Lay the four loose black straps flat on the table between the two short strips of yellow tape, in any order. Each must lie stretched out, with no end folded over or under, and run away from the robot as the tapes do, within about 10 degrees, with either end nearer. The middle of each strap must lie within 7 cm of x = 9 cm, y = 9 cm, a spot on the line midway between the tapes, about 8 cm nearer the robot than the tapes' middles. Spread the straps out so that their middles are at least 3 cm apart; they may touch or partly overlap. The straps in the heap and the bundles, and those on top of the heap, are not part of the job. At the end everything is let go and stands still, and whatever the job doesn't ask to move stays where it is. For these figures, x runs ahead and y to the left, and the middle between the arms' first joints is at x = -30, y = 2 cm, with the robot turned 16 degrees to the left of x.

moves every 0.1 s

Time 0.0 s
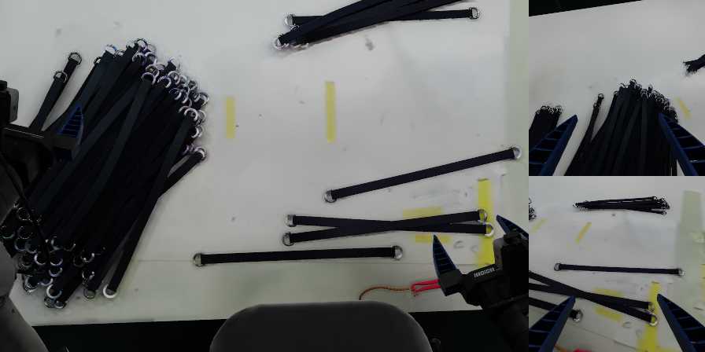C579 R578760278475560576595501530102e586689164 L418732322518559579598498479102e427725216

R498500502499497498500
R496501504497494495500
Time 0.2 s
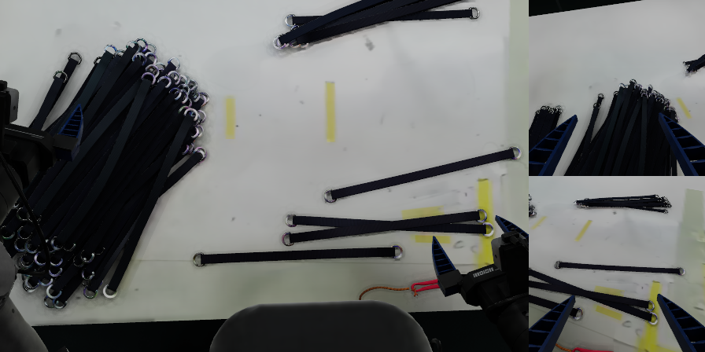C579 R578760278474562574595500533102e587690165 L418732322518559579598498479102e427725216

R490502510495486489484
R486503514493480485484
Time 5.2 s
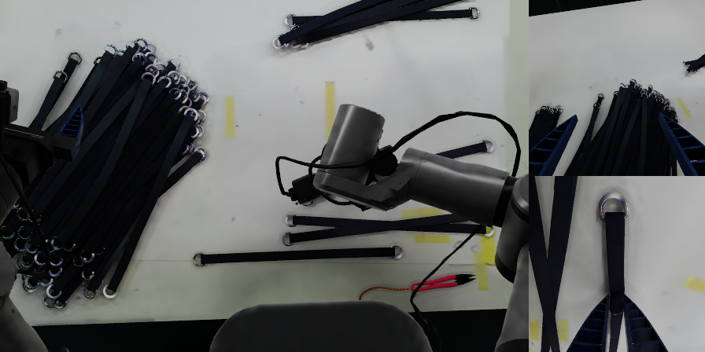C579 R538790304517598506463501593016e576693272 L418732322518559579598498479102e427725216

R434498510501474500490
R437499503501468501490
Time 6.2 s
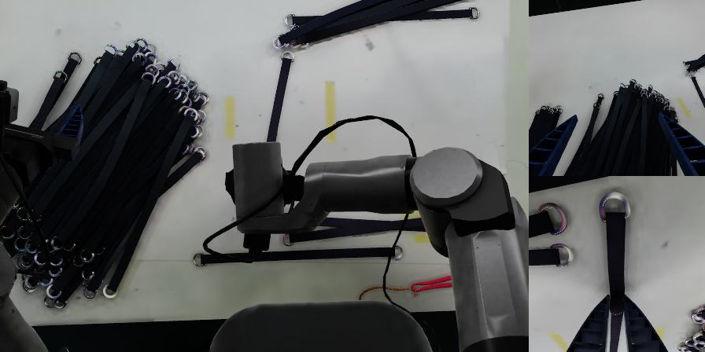C579 R498790302502598517400500508016e553688278 L418732322518559579598498479102e427725216

R485501499500486500490
R491503500500491500490
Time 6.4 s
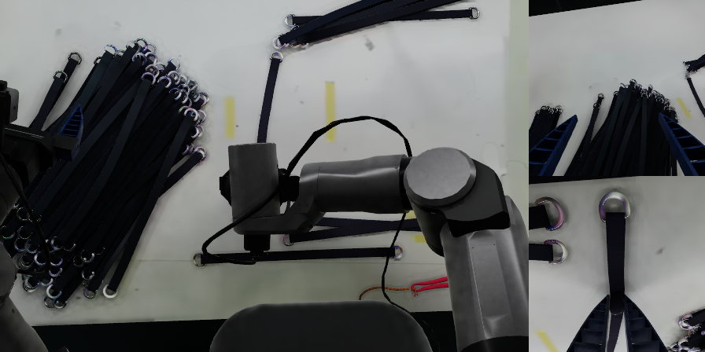C579 R495791302500598517400500499016e551688278 L418732322518559579598498479102e427725216

R493504499500494500490
R497503500500497500514
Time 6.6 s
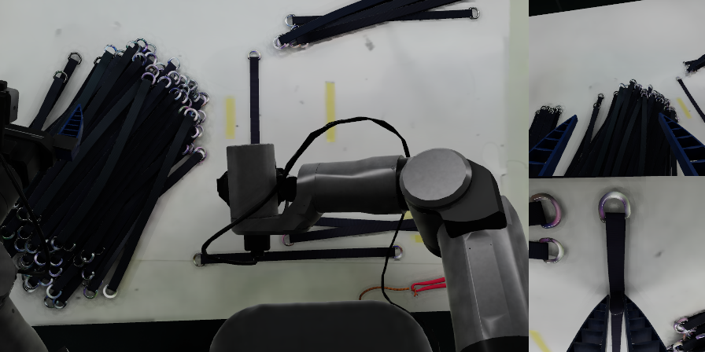C579 R494791302500598517400500496016e550688278 L418732322518559579598498479102e427725216

R498501500500499500510
R500500500500500500508
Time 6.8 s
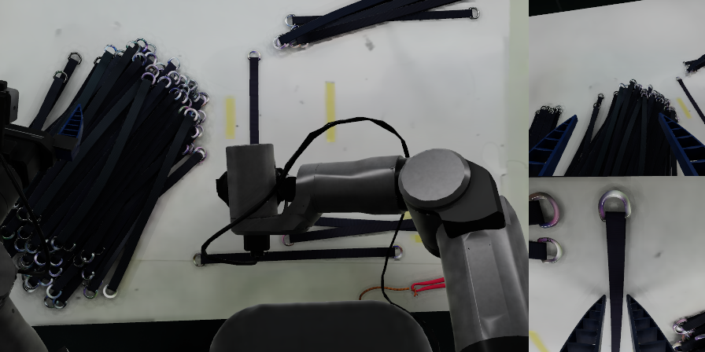C579 R494792302500598517400501495025e550688278 L418732322518559579598498479102e427725216

hold
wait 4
R501494499500501500500
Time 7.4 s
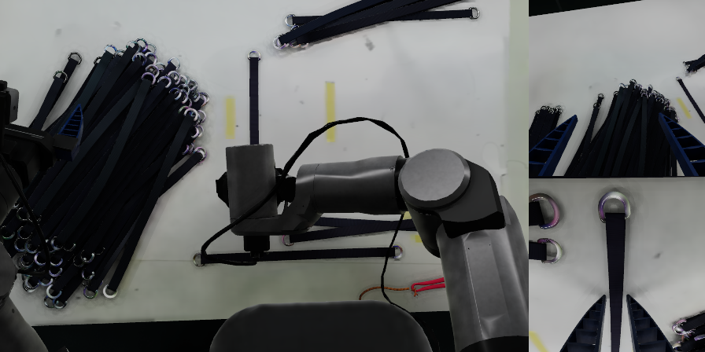C579 R494791302500598517400501495025e550688278 L418732322518559579598498479102e427725216

R501487499500503500500
R507485494501515501500
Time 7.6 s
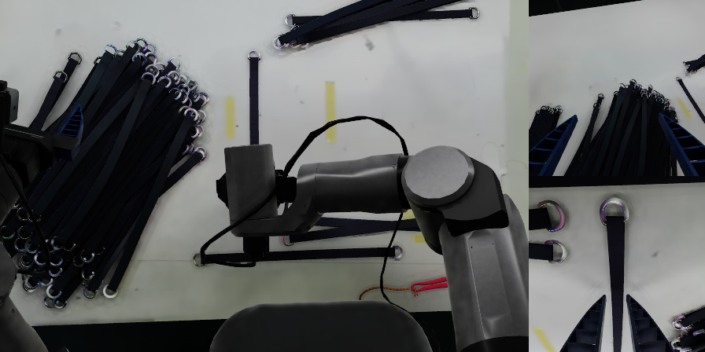C579 R495789301501598518400501501025e551687278 L418732322518559579598498479102e427725216

R512486488501526501500
R518492479500534500500
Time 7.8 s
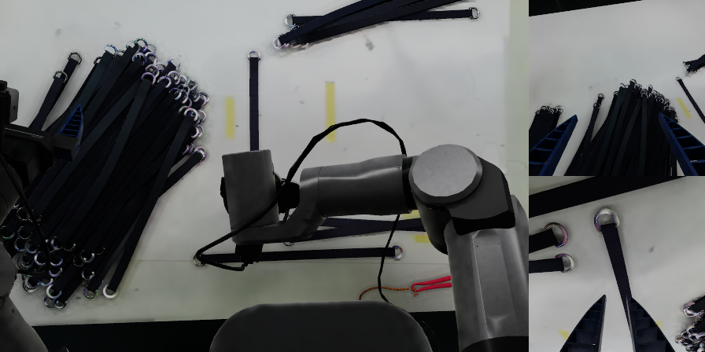C579 R498786298504598518403500523025e553687278 L418732322518559579598498479102e427725216

R521495476500540500500
R522499473499543501500
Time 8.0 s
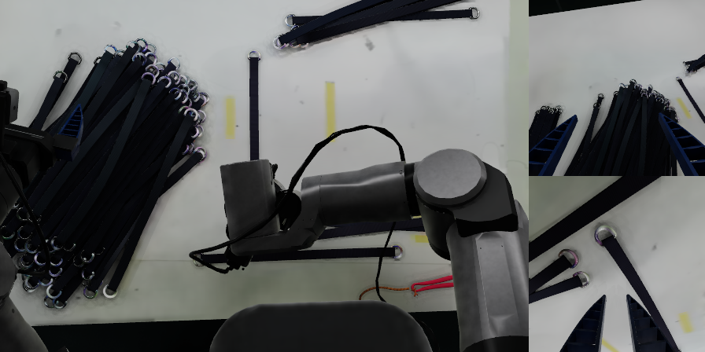C579 R502785293509598516414500552025e554689277 L418732322518559579598498479102e427725216

R522500474499543501500e508504498
R523502474499543500500e508502499
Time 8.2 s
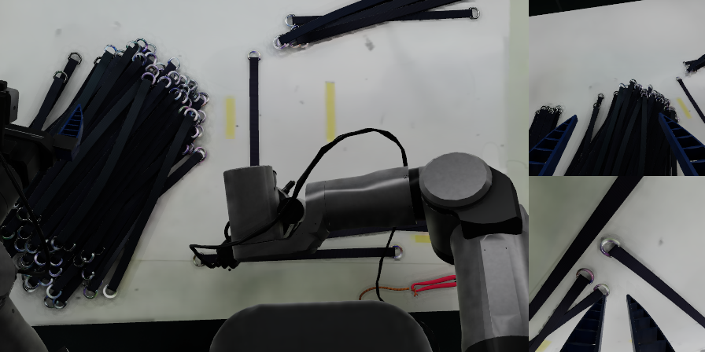C579 R507785287513598511436500577025e556691277 L418732322518559579598498479102e427725216

R524502477500542499500
R520506478500536500500
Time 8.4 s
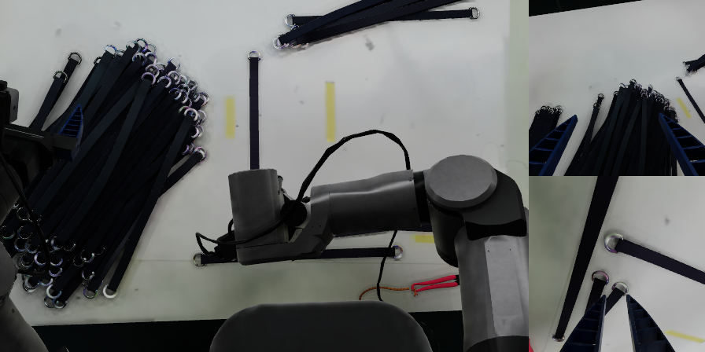C579 R511786283516598508461499592025e558692276 L418732322518559579598498479102e427725216

R517509480500531501500
R512511487500521500500e505499501
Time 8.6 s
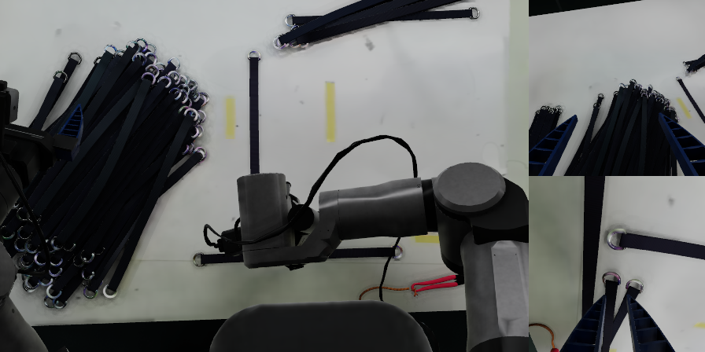C579 R514788278517598504480499598025e560694274 L418732322518559579598498479102e427725216

R508511492499513500500e499492505
R504505501501505499500
